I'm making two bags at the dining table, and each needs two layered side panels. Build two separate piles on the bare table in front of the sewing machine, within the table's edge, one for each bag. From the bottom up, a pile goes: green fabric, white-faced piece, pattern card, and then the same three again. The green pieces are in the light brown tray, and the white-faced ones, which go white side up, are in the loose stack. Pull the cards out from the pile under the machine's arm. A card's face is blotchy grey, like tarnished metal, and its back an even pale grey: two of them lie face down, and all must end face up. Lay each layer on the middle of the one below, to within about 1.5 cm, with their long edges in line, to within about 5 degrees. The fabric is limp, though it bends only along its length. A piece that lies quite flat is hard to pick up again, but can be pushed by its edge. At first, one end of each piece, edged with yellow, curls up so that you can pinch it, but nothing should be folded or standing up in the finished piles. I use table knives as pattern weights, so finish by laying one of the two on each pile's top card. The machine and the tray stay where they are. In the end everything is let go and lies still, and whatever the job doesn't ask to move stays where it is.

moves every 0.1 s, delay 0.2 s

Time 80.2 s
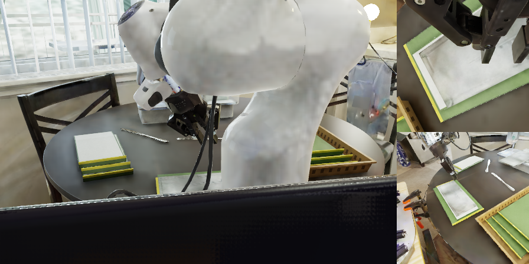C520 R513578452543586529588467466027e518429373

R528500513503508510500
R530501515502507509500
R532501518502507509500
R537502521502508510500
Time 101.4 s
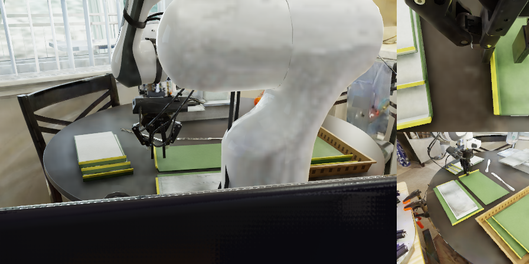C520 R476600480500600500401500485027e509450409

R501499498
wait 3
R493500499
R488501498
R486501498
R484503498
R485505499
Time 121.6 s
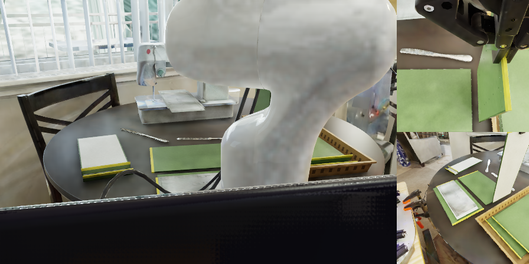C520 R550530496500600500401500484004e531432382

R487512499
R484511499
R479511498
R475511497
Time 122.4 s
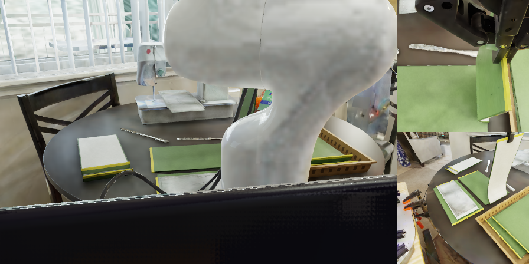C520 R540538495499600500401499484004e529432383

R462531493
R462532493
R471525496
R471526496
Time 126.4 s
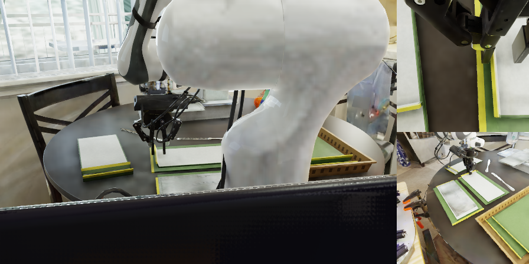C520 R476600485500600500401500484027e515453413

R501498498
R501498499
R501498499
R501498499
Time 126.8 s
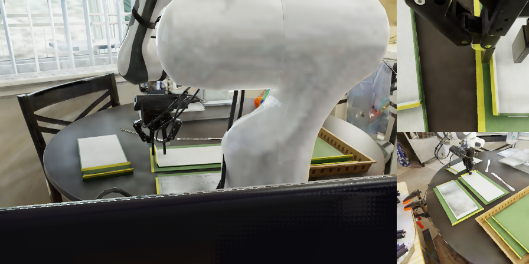C520 R476600485500600500401500484027e515453412

R493499498
R488500497
R486500497
R486503497
R489505499
R492507500
R493509501
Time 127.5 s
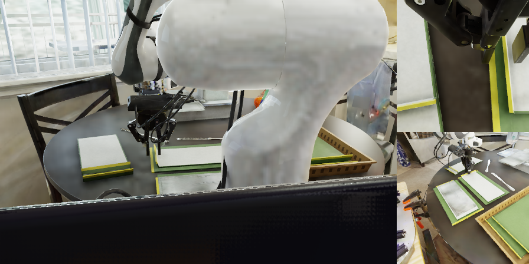C520 R472600484500600500401500484027e513453412

R493511501
R494512501
R495513502
R496513503
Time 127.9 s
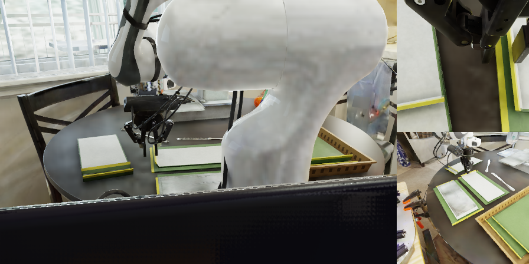C520 R470600483501600500401501484027e512453412

R497511503
R497509504
R497508504
R497507504
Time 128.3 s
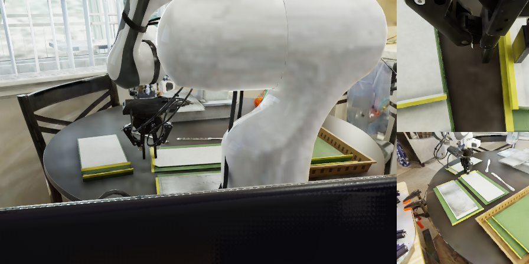C520 R470602483501600499401501484027e511454413

R497507503
R497506503
R497505502
R498503502
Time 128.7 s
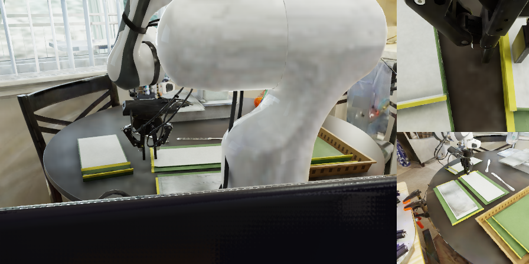C520 R470603483501600499401501484027e511455414

R498502502
R499502501
R499502500
R499502500
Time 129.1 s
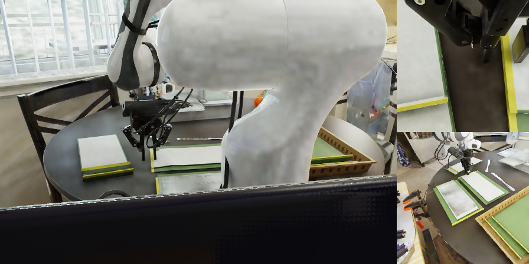C520 R469603484501600499401501484027e511455414

R500502500
R500502499
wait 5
R500498499
R500494499
R500484499
R500474499
R501470500504496496509
R503468500508493491509
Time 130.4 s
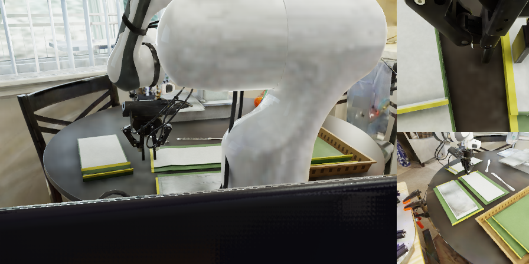C520 R469603484500600500401500485027e511455414

R506467500512490486507
R508468498514489483500
R511468499515488482500
R515468501516487482500
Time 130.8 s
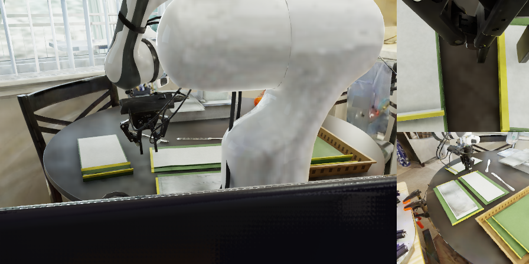C520 R469599487508599509403510477036e508453411

R519468505516487483500
R522468508515487483500
R525469512515487483500
R526469515514487483500
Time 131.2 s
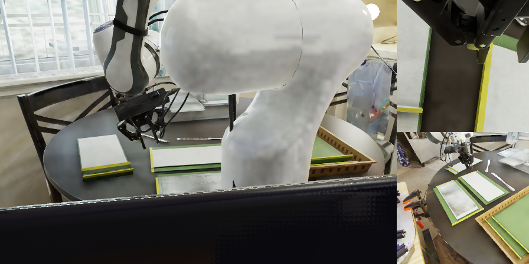C520 R471594490524593527411532466036e500450406

R529470519514487483500
R530470521514487482500
R532471525514487482500
R532472529515486481500
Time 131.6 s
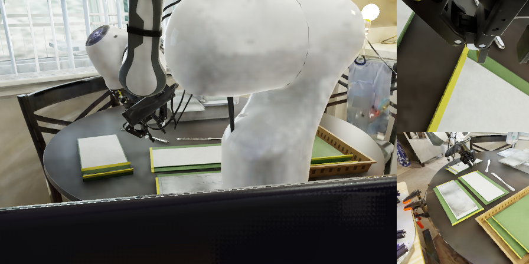C520 R476590496531584545425551458036e496450403

R532474533515486481500
R531477536515486482500
R529480540515485482500
R527482544515484483500
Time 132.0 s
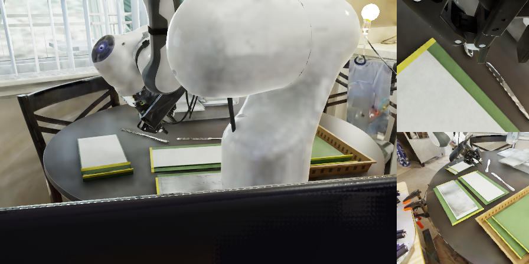C520 R484586503535571561443568454036e494450402

R524484546515484483500
R522485548515484484500
R518488548515483484500
R514490546515483485500
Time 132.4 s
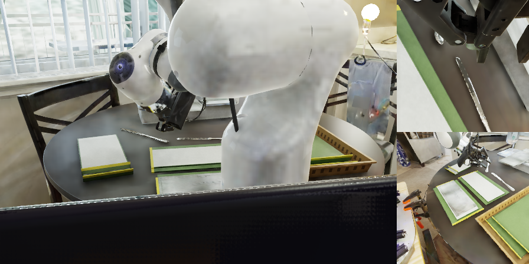C520 R493584513533557575465581454036e492453404

R510490536512488490500
R507492533511489491500
R504490531511490492500
R503489530511490493500
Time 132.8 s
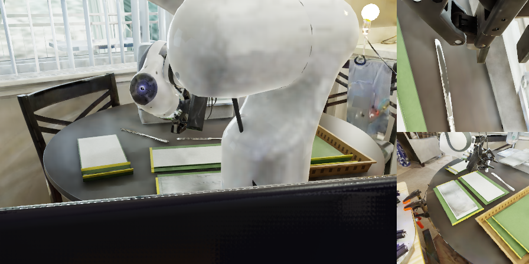C520 R497585523526545585485589458036e490459408

R503489525510493495500
R502489522510494496500
R501489520509495496500
R500488520509495496500
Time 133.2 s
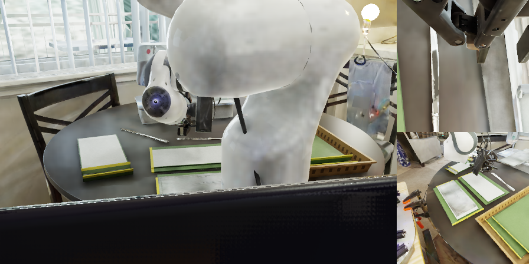C520 R498586528519538590497592462036e489463411

R500488520509495497500
R500488520509495497500
R501488519509495497500
R501487516508497498500
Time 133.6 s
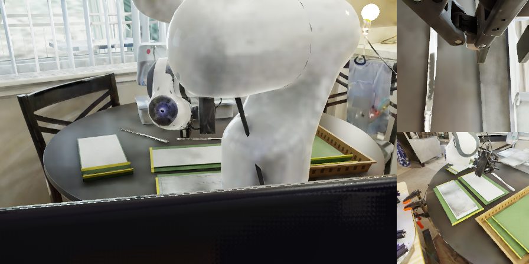C520 R498588531515534593504594465036e488466413

R501485514507499500500
R501484512506500501500
R501482511506500502500
R501482511506500502500
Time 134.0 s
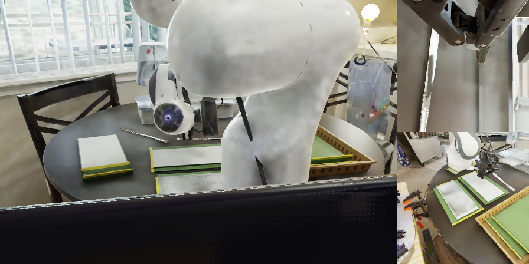C520 R498589533512531594508594468036e488468414

R502482510506501502500
R502485508504501501500
R500489504
R499493501
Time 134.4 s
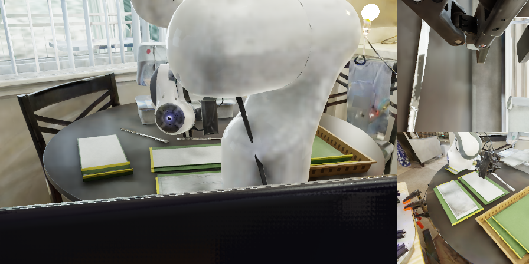C520 R498587535512528595508596471036e488468414

R498495498
R498497497
R499498497
R501499497
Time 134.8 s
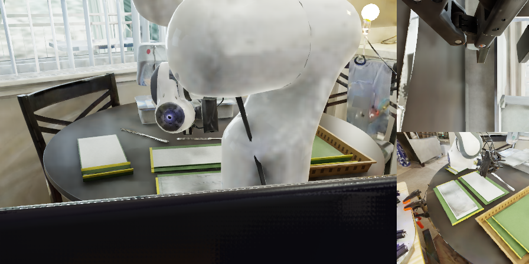C520 R498585536512526596507596473036e489468415

R502500496
R502500496
R502500497
hold
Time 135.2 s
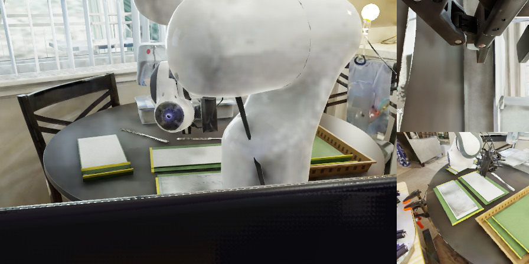C520 R498585536512526596506596473036e489467415

hold
hold
hold
hold
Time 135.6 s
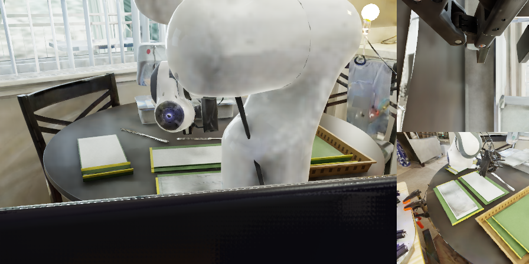C520 R498585535512526596507596473036e489467414

hold
R498503510
R495505519
R493506526
R493509531
R494513528
R494517525
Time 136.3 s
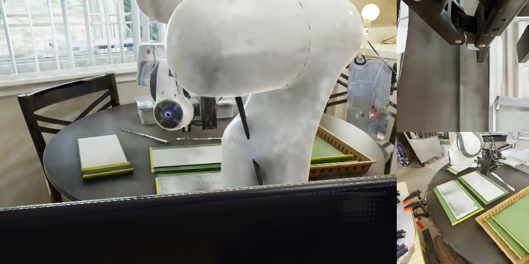C520 R497583539512525596507596474036e490467415

R495518519
R495517516
R495516512497500501464e491518505
R496514509497500501464e492516504
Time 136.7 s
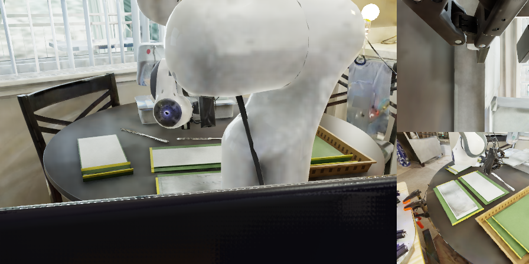C520 R496583544512524596508597475036e491470417

R496513507497500500467
R497512507498500500477
R498511506498500500487
R498511506
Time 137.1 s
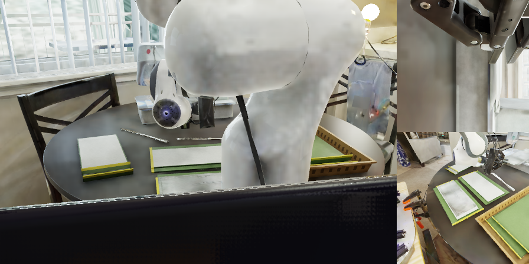C520 R496584545512524596507596475008e491472418

R497511505
R497510503
R498508501
R499506500
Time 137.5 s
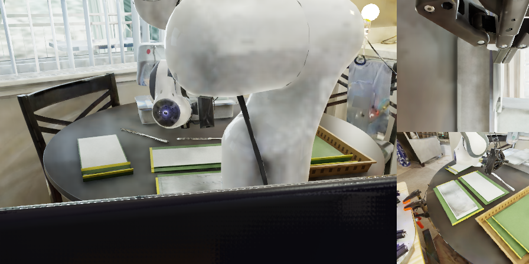C520 R496585546513525596508596474003e489473418

R499503499
hold
R499481499503500501497
R499462500506500502497
